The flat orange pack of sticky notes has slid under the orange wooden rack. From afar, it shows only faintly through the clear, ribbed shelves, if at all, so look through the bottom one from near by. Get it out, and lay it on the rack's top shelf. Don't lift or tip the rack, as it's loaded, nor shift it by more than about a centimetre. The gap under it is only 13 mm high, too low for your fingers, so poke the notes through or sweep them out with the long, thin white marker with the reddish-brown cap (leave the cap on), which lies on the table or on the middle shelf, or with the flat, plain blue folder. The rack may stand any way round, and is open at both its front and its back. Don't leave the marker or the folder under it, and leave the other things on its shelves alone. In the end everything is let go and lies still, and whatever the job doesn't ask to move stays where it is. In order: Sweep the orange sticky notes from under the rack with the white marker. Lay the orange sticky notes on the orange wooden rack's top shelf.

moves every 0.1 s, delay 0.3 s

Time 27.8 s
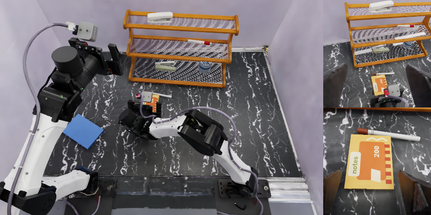C559 R478727387512527595599499488091 L457629379534510594594488468092

R499507503500501502500
R499507503
R499510504
R500511504
R500508504
R499508504
R499508505
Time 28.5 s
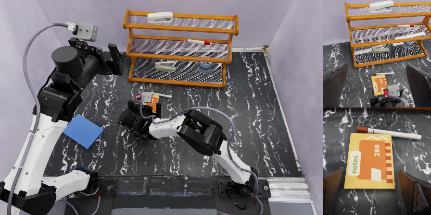C559 R478728387512528595599499487091 L457629379534510594594488468092

R499510505
R499511505
R499508504
R499505504
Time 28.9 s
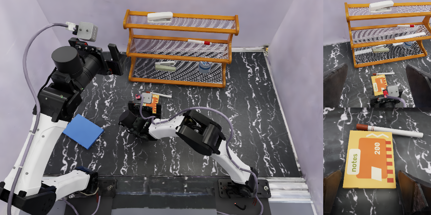C559 R478730388512528595599499487091 L457629379534510594594488468092

R499503503
R499503503
R500504503
R500503503
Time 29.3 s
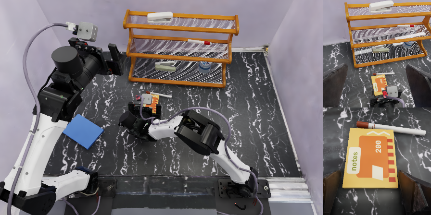C559 R478731388512528595599499487091 L457629379534510594594488468092

R500503502
R501503502
R501503501
R501503501
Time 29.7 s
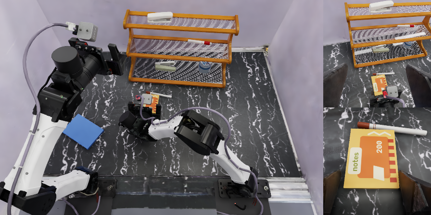C559 R478731388512527595599500487091 L457629379534510594594488468092

R501503500
R500502499
R500502499
R500502499
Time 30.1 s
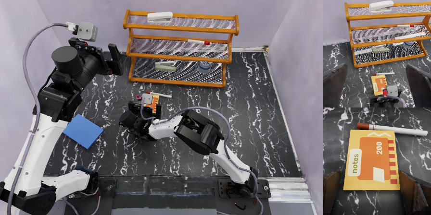C559 R478732389512527596599501487091 L457629379534510594594488468092

R500502499
R500502499
R500502499
R500502499
R500502499
R500502499
R501502499
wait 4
R500502499499500500467
R500502499499500500467
R501501499500500500476
R501502499500500500480
R501502499500500500480
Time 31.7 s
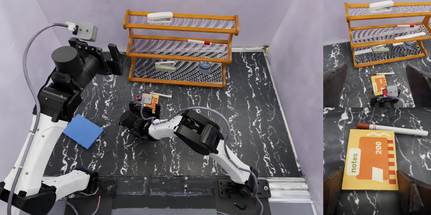C559 R478732389512527596599501487081 L457629379534510594594488468092

R501502499500500500480
R501495498
R501489496501500499490
R503478495
R506466495502500499490
R511451496503501499490
R513437497504501500490
R507440500505501503490
R503449502506501504490
